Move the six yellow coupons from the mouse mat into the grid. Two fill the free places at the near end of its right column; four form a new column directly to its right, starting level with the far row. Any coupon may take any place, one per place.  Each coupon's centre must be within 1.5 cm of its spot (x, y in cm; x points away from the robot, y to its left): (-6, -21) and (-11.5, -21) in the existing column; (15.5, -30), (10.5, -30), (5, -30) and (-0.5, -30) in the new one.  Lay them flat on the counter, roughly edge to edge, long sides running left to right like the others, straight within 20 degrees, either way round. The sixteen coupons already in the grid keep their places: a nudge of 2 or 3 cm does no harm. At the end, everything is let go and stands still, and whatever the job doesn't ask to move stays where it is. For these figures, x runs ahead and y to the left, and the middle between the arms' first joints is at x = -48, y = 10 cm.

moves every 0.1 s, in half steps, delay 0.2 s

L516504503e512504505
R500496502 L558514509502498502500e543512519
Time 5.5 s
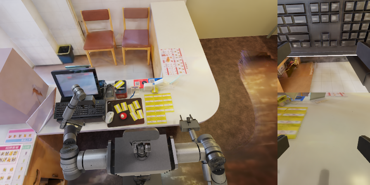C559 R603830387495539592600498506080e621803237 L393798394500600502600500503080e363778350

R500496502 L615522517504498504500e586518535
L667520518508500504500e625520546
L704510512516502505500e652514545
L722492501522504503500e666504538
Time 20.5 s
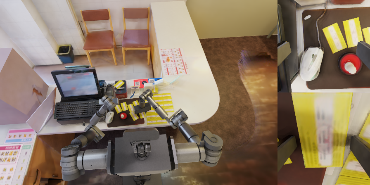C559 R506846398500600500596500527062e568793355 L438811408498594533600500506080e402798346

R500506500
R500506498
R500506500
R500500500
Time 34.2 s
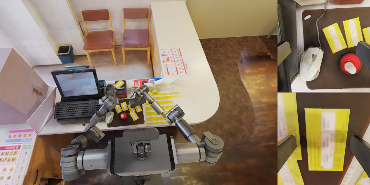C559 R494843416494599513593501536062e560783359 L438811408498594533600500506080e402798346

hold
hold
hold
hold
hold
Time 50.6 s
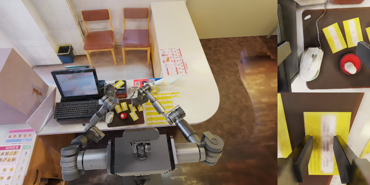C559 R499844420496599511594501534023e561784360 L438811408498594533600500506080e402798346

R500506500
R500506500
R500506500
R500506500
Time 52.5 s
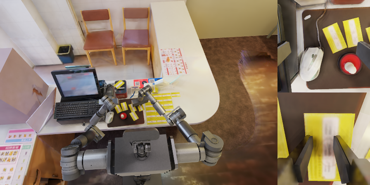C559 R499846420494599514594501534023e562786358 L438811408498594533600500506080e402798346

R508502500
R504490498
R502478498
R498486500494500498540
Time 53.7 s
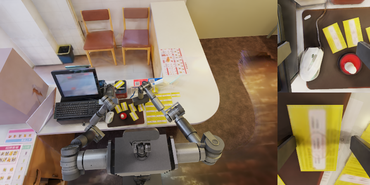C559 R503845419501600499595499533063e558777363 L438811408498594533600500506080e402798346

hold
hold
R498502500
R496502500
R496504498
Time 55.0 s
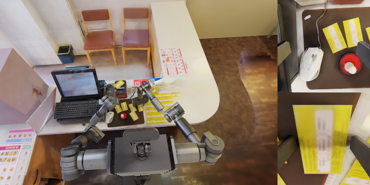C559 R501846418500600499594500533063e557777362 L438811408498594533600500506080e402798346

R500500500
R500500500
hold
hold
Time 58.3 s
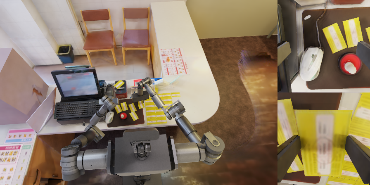C559 R503831420499600500597501525051e559773366 L438811408498594533600500506080e402798346

R615522549496572504500e562532506
R635524550496580504500e570536502
R655528547496584502500e574538498
R668530542496588500500e578538497
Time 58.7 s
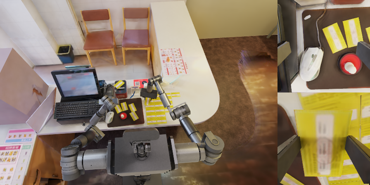C559 R528834431496600499594504467051e572780367 L438811408498594533600500506080e402798346

R676530533498588500500e581536493
R681528521498584498500e579536489
R676526509496580496500e573528486
R658520502498570496500e565522488
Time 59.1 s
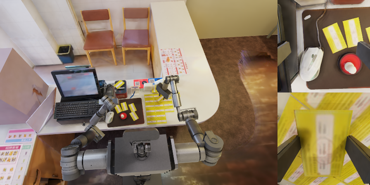C559 R564840439496600500553502415051e587787366 L438811408498594533600500506080e402798346

R632516496498558496500e553520487
R603512492498544496500e539514488
R560506494500524498500e524508493
R522504497500508498500e510504497
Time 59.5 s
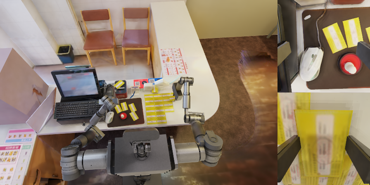C559 R593843439499600500510500401051e598791364 L438811408498594533600500506080e402798346

R504502500
hold
hold
hold
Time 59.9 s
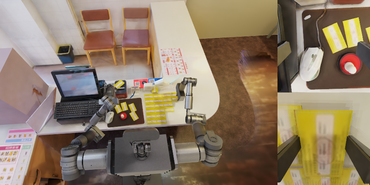C559 R595844438500600500507500400051e600792363 L438811408498594533600500506080e402798346

R500508500
R500516500
R500510500500500500514
R500502498500500500512
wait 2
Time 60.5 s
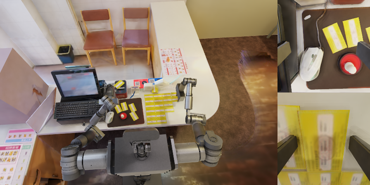C559 R596845438500600500507500400062e600792363 L438811408498594533600500506080e402798346

hold
hold
R500452500
R500402500
R500384506
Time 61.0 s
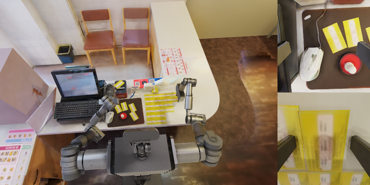C559 R595844437500600499507499400063e600791363 L438811408498594533600500506080e402798346

R502384508
R502432508
R502480506
hold
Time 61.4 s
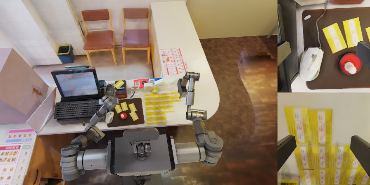C559 R595821438500600500506500400063e600785368 L438811408498594533600500506080e402798346

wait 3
R488502503500494500500e496500500
R455510509502478498500e480502499
R411520515506456496500e460506496
R367530514508438494500e444508493
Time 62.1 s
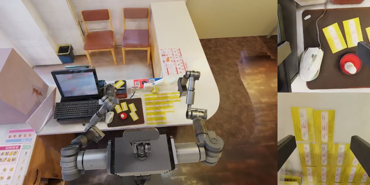C559 R593822439501600500513500401063e598784369 L438811408498594533600500506080e402798346

R333536508508424494500e430508490
R306538498510412493500e421506485
R287540483512406493500e415506481
R278542465512404493500e413504475
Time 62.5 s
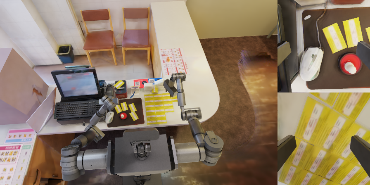C559 R560830441503600509565505424063e586785367 L438811408498594533600500506080e402798346

R279540447512404493500e413502473
R290536433515408491500e420500469
R310532426515416491500e426498469
R336526426512424493500e436496470
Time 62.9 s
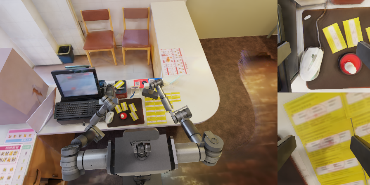C559 R513839432497598520599505488063e569786362 L438811408498594533600500506080e402798346

R368520432510438495500e449496475
R405514444508456496500e463496480
R446508467504476498500e479498487
R479504487502492498500e490498495
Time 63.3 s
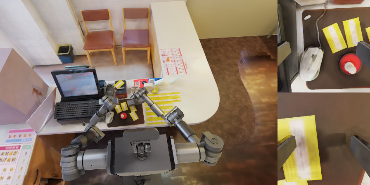C559 R485844418490596525594501535063e558785357 L438811408498594533600500506080e402798346

R496500496
hold
hold
hold
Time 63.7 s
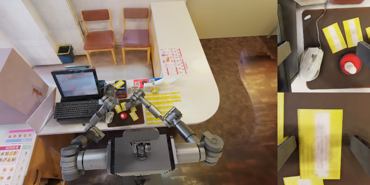C559 R482844417490596525592499539063e556785356 L438811408498594533600500506080e402798346

hold
R498502500500500500460
R498504502500500500460
R498504502500500500480
R496504502500500500495
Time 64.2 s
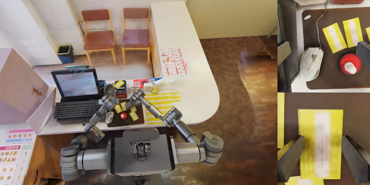C559 R482844417490596525592499539035e556785356 L438811408498594533600500506080e402798346

R496504502
R496504502
R498504500
R500506500
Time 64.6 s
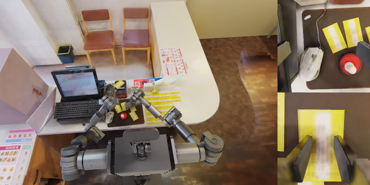C559 R481845417490596525592499538024e555785356 L438811408498594533600500506080e402798346

R500506500
R500506500
R500506500
R500506500
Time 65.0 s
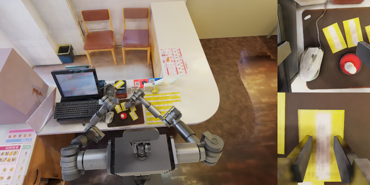C559 R481845418490596526592499538024e555784356 L438811408498594533600500506080e402798346

R500500500
R500500500
hold
hold
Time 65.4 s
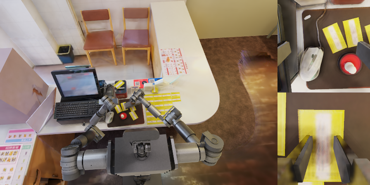C559 R481845418490596526592500538024e556785356 L438811408498594533600500506080e402798346

hold
R500504500
R512504499
R524502497
R528504496
R530504498
R530504498
R526504498
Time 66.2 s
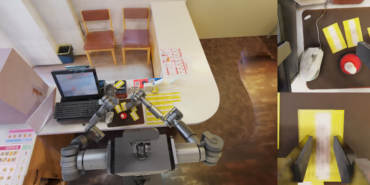C559 R484845417489596526592500539023e559787355 L438811408498594533600500506080e402798346

R524504499
R524502499
R522502499
R520502499
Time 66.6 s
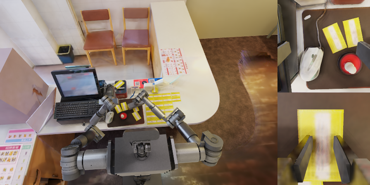C559 R490845417489596526592500539023e564791355 L438811408498594533600500506080e402798346

R518502501
R518502501
R516502499
R514504499
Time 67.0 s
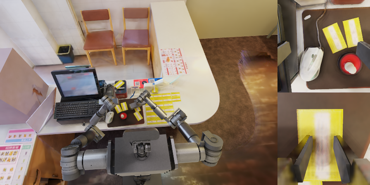C559 R493845417489596526592500539023e567792355 L438811408498594533600500506080e402798346

R512502501
R508502500
R504490500
R502476500
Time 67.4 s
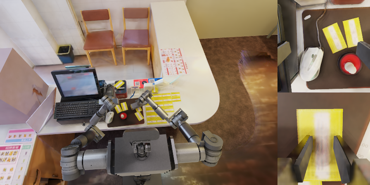C559 R496845416489596526592500539023e569793356 L438811408498594533600500506080e402798346

R498484500492500498500
R496496498482500493500
R494498498479500491500
R494494500488500495500
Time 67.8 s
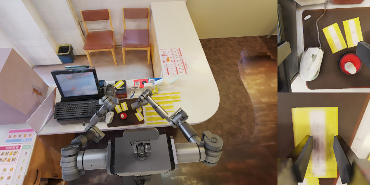C559 R498845415492598521592499539023e568791357 L438811408498594533600500506080e402798346

R494494500488500495539
R496500496480500493539
R494496498481500491518
R494494500488500493500
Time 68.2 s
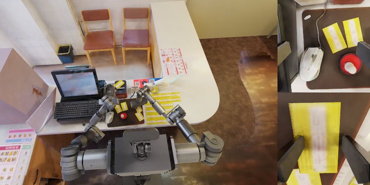C559 R498845415497600508592499538053e562783360 L438811408498594533600500506080e402798346

R494492500
hold
hold
hold
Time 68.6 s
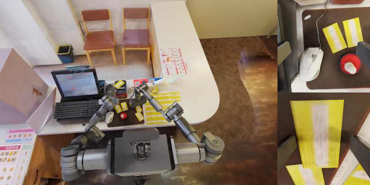C559 R497844414501600500592499538062e556776363 L438811408498594533600500506080e402798346

R498502500
R498506500
R498506500
R498504500500498500500
R498504498
R498506498
